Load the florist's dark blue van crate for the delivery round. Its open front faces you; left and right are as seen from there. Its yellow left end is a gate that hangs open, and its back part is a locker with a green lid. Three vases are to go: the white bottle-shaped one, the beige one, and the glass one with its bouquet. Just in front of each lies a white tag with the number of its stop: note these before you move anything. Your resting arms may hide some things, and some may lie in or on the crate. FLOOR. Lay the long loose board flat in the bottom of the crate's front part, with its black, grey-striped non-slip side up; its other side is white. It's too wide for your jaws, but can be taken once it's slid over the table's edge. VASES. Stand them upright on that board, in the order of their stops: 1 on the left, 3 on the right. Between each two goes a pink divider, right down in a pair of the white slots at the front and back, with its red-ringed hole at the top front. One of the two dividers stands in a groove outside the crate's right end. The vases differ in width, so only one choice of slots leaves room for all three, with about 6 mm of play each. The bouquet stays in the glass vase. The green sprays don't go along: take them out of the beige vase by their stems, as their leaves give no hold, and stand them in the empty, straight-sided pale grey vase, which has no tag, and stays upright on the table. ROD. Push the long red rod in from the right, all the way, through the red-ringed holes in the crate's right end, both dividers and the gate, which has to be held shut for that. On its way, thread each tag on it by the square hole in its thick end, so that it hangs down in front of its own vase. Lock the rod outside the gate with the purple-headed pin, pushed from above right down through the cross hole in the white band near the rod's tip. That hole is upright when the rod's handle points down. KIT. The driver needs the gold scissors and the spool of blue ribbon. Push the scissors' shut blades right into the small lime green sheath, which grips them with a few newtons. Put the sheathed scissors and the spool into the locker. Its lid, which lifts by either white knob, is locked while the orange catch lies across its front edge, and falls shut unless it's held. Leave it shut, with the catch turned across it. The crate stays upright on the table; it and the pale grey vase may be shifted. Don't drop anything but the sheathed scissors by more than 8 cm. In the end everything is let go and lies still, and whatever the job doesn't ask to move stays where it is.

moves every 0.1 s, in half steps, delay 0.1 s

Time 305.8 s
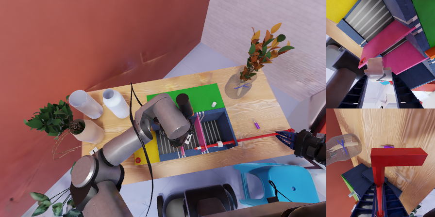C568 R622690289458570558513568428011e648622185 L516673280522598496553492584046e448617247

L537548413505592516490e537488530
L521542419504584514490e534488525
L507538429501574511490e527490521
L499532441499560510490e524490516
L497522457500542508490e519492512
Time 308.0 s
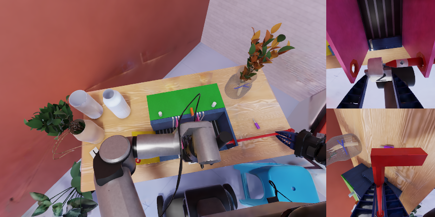C568 R622690289458570558513568428011e648622185 L524693261499599490600502507046e462614257

L515500505
L513500506
L511500504
L512500502
L508500502
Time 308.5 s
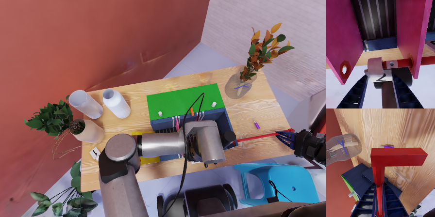C568 R622690289458570558513568428011e648622185 L527693262499599490600502507046e465614258

L508500502
L508500502
L510500503
L510500503
L510500503
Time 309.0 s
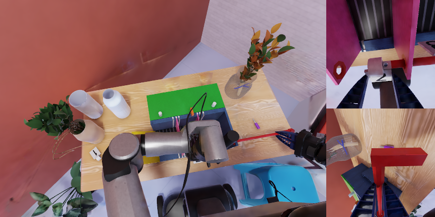C568 R622690289458570558513568428011e648622185 L529693262499599490600502507046e468615259

L510500503
L510500503
L510500503
L508500502
L508500502
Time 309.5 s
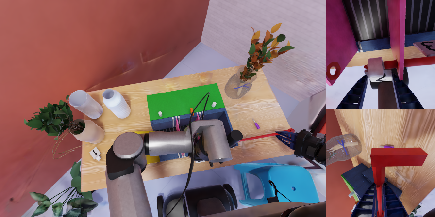C568 R622690289458570558513568428011e648622185 L532694263499599490600502507046e470615259

L505498504
L501498503
hold
hold
hold
L500500500500498500517
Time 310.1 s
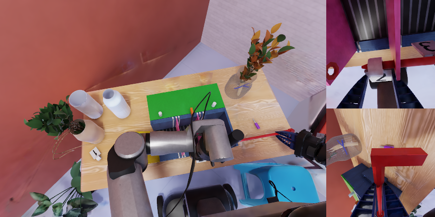C568 R622690289458570558513568428011e648622185 L533693263499599490600502507046e471615260

L500500500500498500517
L499500502500498500514
hold
hold
hold
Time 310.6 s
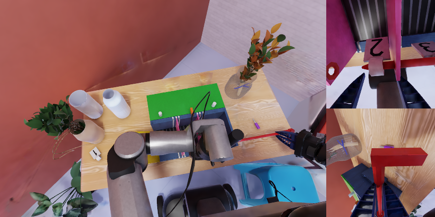C568 R622690289458570558513568428011e648622185 L533693263499599490600502508062e471615260

hold
L500488500
L500476500
L502470501
L502482501
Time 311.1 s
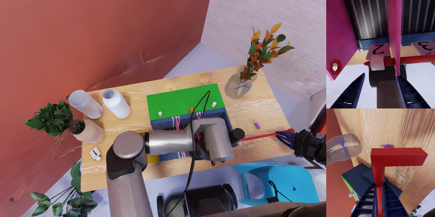C568 R622690289458570558513568428011e648622185 L532690263499599489600502508062e470614260

L502482501
L502474501
L503468503e499466510
L501480503e500470508
L505492512508498500534
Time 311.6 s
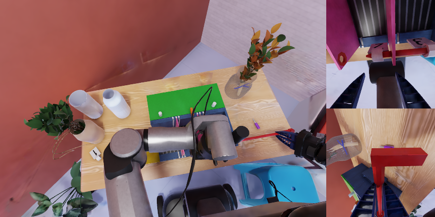C568 R622690289458570558513568428011e648622185 L533685263499599489600502509062e470609261

L511496518511496499534
L516494522511496499519
L516496524511494499500
L517498526511494499500
L517500526510494501500
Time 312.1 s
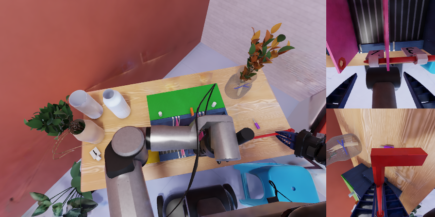C568 R622690289458570558513568428011e648622185 L535683269500600498599500514095e472607262

L510500516506498500500
L507508511504498499500
L507516513504498499500
L505520506e508500502
L502522501e504502501
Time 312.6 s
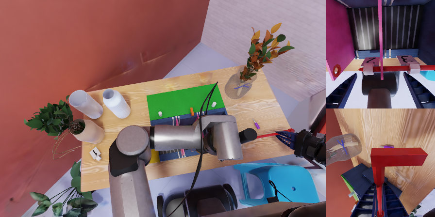C568 R622690289458570558513568428011e648622185 L538685273500600503599499517095e474607263

R498500499 L500514500
L501506498
R496500501
R496500501
R496498501502500501490
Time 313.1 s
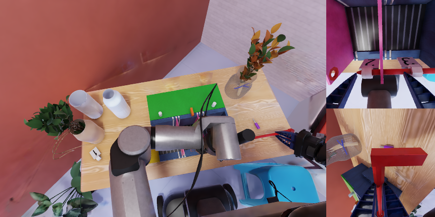C568 R622690289458570558513568428011e647622185 L538687273500600503598500517095e475608263

R496498499
R484498497 L506500500
R474498496504500501490 L512500502
R468498494 L513500504
R472500496 L510498503
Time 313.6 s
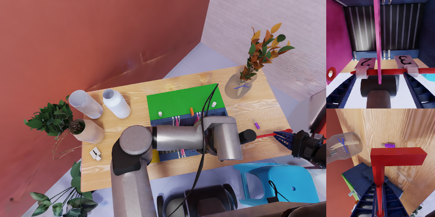C568 R620690289459569560512569429011e646622184 L539688273500600503599499517095e476608263

R474500496501498503490 L504498501
R470500495504500501490
R468498494
R473498494
R474498496502498501490
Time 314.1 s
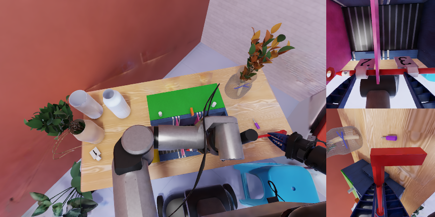C568 R612690288458567561512571430012e644624181 L540688273500600503599500517095e477608263

R470498495504498501490
R468498494
R474498496
R474498496503500503490
R470498495
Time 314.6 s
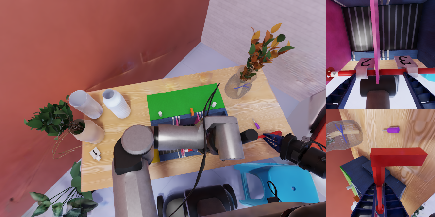C568 R607690287458566562512572432012e641625180 L540688273500600503599499517095e477608263

R464498493
R474498496504500501490
R474498496
R470498495
R466496494504498501490
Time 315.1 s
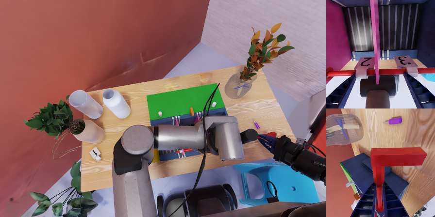C568 R601690286458564564511573433012e638627177 L540688273500600503599499517095e477608263

R474498496
R474498496
R471498497504500501490
R464496495
R474498496
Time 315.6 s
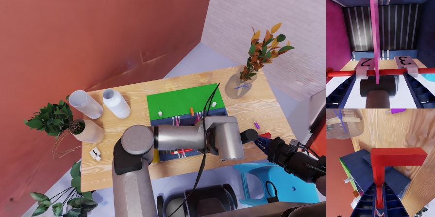C568 R594690285457563565512575435012e633629175 L540688273500600503599499517095e477608263

R472496496
R470498495504500501490
R466496494
R474498496
R474498496501500503490
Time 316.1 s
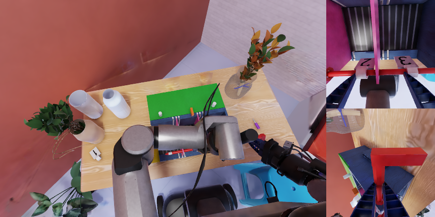C568 R588690284457561566511576437012e628631173 L540688273500600503599499517095e477608263

R472498496503498503490
R470496495
R476498497502500501490
R476496497
R474496496503500503490e497498497
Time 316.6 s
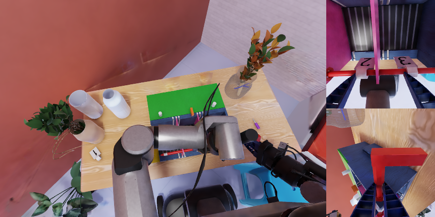C568 R582690283457560567511578438012e624632171 L540688273500600503599499517095e477608263

R470496495e503496499
R478498495
R482496498
R484496499
R488496498e508496500
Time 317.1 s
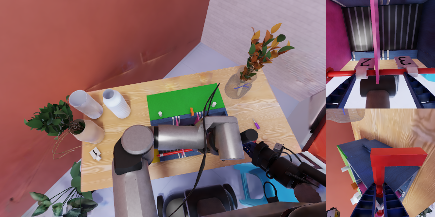C568 R578690282456559568510578439012e623632170 L540688273500600503599499517095e477608263

R492498500e516494503 L500496500
R496498501 L500492500
R497498501 L500490500
L500490500
L500490500
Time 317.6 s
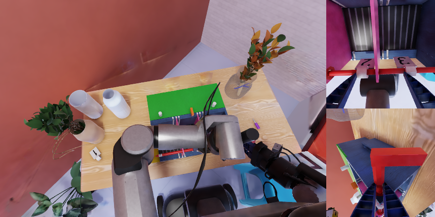C568 R577690282456559568510578439012e624632171 L540686273500600503599499517095e477607263

L499488497
L499488497
Re512494502 L498490499
Re514494502 L498490499
L499490497
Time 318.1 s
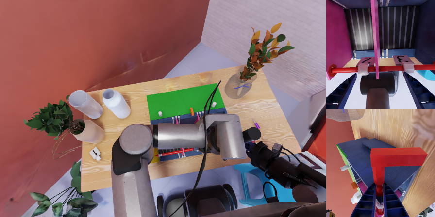C568 R576690282456559568510578439012e625631171 L540684273500600503599499517095e477606263

L501490498
L500494500
hold
hold
hold
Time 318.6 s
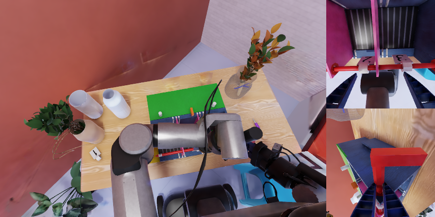C568 R576690282456559568510578439012e625631171 L540682273500600503599499517095e476605264

hold
hold
L498498499500496500500e498500499
L497496503499486496500e489506496
L495496509497474491500e475512492
L491494516493460487500e464520487
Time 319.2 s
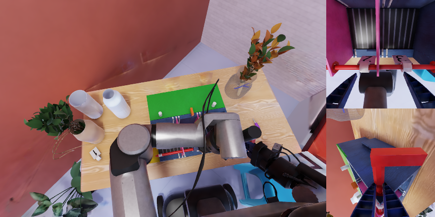C568 R576690282456559568510578439012e626631171 L540682274501600503598498521095e476605263

L485492522493446483500e455524482
L472492529489436482500e443528476
L463494532489428482500e439532468
L451494537487420481500e435532461
L435496541487416481500e429530453
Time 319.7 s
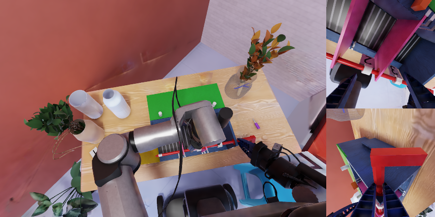C568 R576690282456559568510578439012e626631171 L533679281516599500568489573095e462612257

L420498542484412483500e429528446
L407500538484410485500e430526441
L393502534485408487500e432520435
L384502529486410490500e435514432
L378502523486414491500e442510432
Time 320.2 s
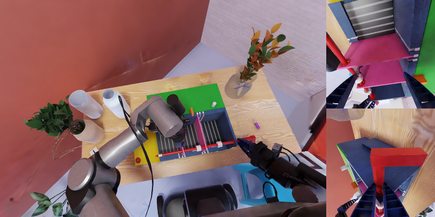C568 R576690282456559568510578439012e626631171 L509678292528596506490496599095e444618242

L376502516487418494500e448504432
L376502508489422496500e454498433
L382500501490430497500e459494437
L394496497492440498500e465490443
L408496492494448498500e471490451
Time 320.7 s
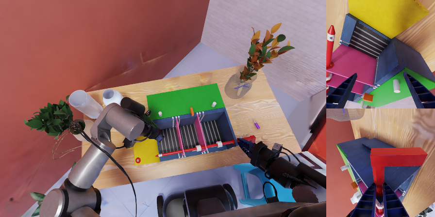C568 R576690282456559568510578439012e626631171 L478678294525596516428507569095e431618226

L425496491496458501500e479490460
L446498492497470501500e486492472
L468498494500482500500e491496482
L486500498500494500500e496498492
hold
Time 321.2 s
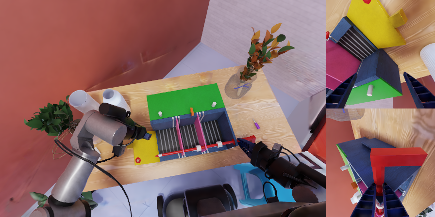C568 R576690282456559568510578439011e626631171 L464677293520596520411509546095e427616218

hold
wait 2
L489510503501490498500e499504496
L456534514501470496500e498510480
L405566517502446494500e497520463
L354592505503428497500e496526444
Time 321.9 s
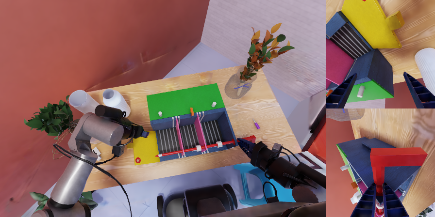C568 R576690282456559568510578439011e626631171 L460680295519595523408510537095e427617217

L312612477504418501500e496526432
L290616441504416508500e498522426
L282610405502422513500e500516425
L303588386502434515500e502510434
L341562390502450515500e502506446
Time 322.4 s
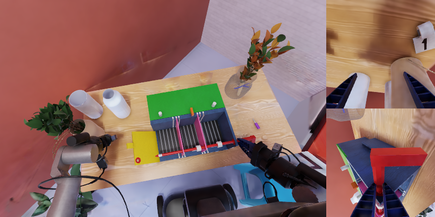C568 R576690282456559568510578439011e626631171 L407708284491594534408506462095e426622200

L404534424499472510500e502502467
L464514466499490504500e502500488
L493502496
hold
hold
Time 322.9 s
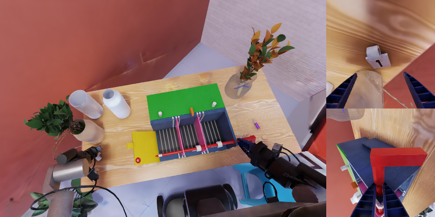C568 R576690282456559568510578439011e626631171 L390714272480593532416500446095e426623193

hold
L500512500500498500467
L499522502500498500467
L504528501500498500481
L501516503
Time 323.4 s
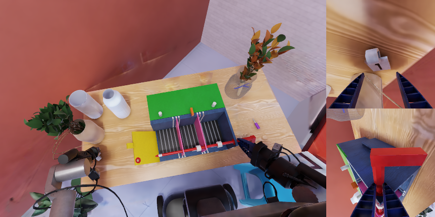C568 R576690282456559568510578439011e626631171 L390717272479593532416500445064e427625194

L502516501
L501518503
L504522499
L502520501
L500514500
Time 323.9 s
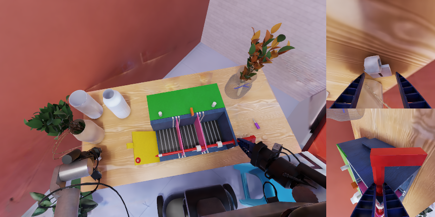C568 R576690282456559568510578439011e626631171 L390721272479592532417500445063e429627195

L502506501500500500460
L501502503500500500460
L502502501500500500460
L502502501500500500460
L502502501501500498460
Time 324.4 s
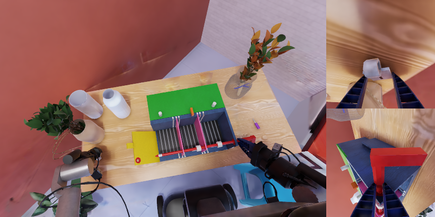C568 R576690282456559568510578439011e626631171 L390723272479592532417500445047e429628196

L502490501
L503478499
L500474500
L499474502
L500472500
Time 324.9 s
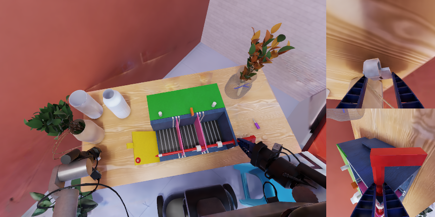C568 R576690282456559568510578439011e626631171 L390719272480593532417501445047e428626194

L497474501
L497486501
L499496502
hold
hold
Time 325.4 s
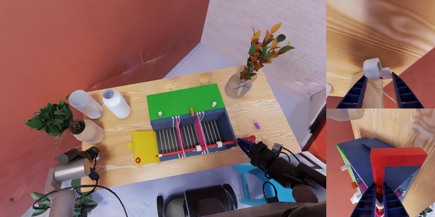C568 R576690282456559568510578439011e626631171 L390716272480593532417501445047e427624193

L511494505496508499490e496496505
L544482514489524496490e491486514
L583464522479546493490e485472527
L614448517471566491490e482462536
L626436497466578489490e482452538
L625428470464584489490e482448536
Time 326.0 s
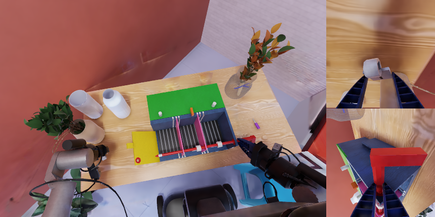C568 R576690282456559568510578439011e626631171 L410708273496598518402499481047e424618199

L607424445464584489490e484446531
L584426432464576489490e488450526
L557438436471560491490e492460519
L531460461483536495490e495476509
L509484484492514498490e499490504
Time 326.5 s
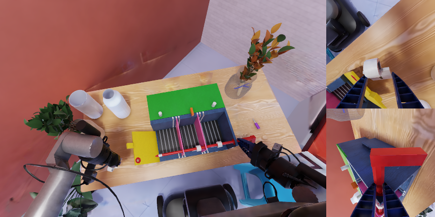C568 R576690282456559568510578439011e626631171 L433691258507599485411513544047e421607206

L503496499
hold
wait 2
L500500500502504501490e500498500
L504500501502510501490e500498500
L511502504501520498490e501500504
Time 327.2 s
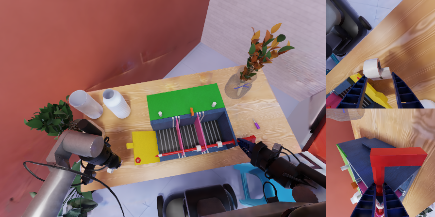C568 R576690282456559568510578439011e626631171 L434690257507598484414514548047e421606206

L519502506503530499490e501500509
L525502506503538497490e501500509
L529504507503546497490e503498511
L533504508505554497490e502498513
L539504508506560495490e502498515
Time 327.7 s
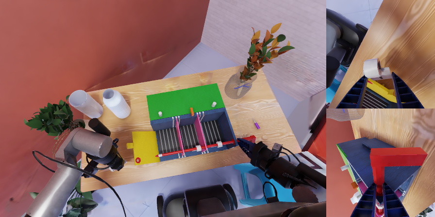C568 R576690282456559568510578439011e626631171 L439691258503599484435514575047e421605209

L542504507504564495490e503498518
L542504505504570495490e504498520
L547502504504574495490e503496518
L548502500504574495490e504494520
L549502498504576493490e505494518
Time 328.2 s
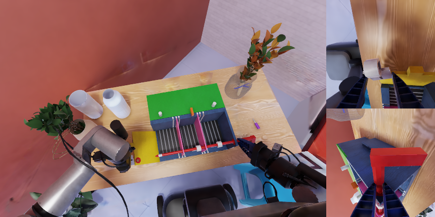C568 R576690282456559568510578439011e626631171 L450692259498599486493513599047e422605214

L547502496502578494490e505494518
L546500493502578494490e506494521
L547500491502578494490e504492520
L543500488502576494490e505490518
L542498486500574494490e505492518
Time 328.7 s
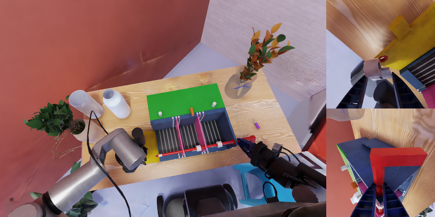C568 R576690282456559568510578439011e626631171 L461692257495599490562511578047e423603219

L538498485499570496490e505492518
L534498483501566496490e505492516
L533496483499560496490e504490514
L527496481499554496490e504492514
L524498484499548496490e503492511
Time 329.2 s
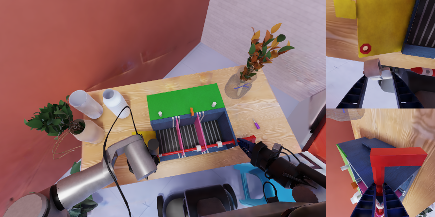C568 R576690282456559568510578439011e626631171 L470692253494600493596508528047e424601223

L519498485499542497490e503494511
L516498490501534498490e503496509
L513498491501524498490e502498507
L508498494498514499490e501498504
L505500497e501500503
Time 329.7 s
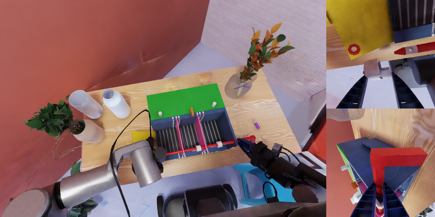C568 R576690282456559568510578439011e626631171 L474691250494600494600506498047e425599225

hold
hold
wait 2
L508506509501498498490
L514512517
L514514517
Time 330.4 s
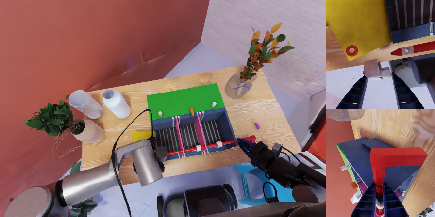C568 R576690282456559568510578439011e626631171 L475692251494600494600506497047e426600226

L514514515
L516512515
L522506511
L527502508
L529500507
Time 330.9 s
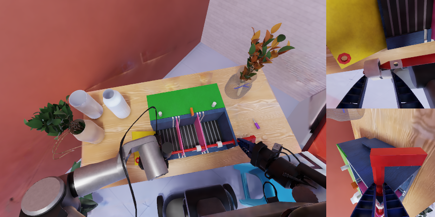C568 R576690282456559568510578439011e626631171 L480695254495600494600505497047e429604231

L522500505
L520500504
L524500505
L529498507
L520498504
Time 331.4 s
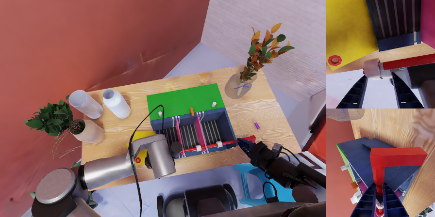C568 R576690282456559568510578439011e626631171 L486695255495600494600505497047e433607235

L520500504
L524500505
L525500506
L522500505
L520500504
